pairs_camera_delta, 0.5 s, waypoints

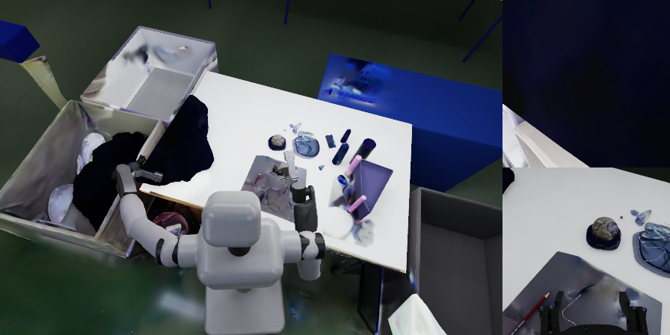R 159 -6 1366, -17 -42 89, 98 -14 12, 70. L -601 -45 1514, -1 -31 95, -38 88 29, 0. Camera 1363, 2 -48 -88

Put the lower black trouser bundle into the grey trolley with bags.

L: position x=+5 y=+9 z=+10 rotation rx=-0.2 ry=+0.2 rz=-0.1 grip=+1
